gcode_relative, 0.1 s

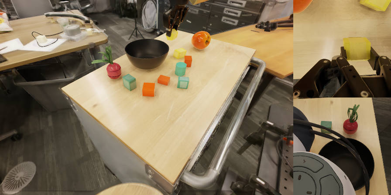R 684 -177 77, 14 -3 -99, 7 100 -2, 40. Camera 359 392 313, 46 -54 -70, -78 -63 -2

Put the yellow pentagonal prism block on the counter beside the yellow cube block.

G91 G1 X0.3 Y-0.3 Z-5.9 A0.0 B-0.7 C-0.1 S0.0
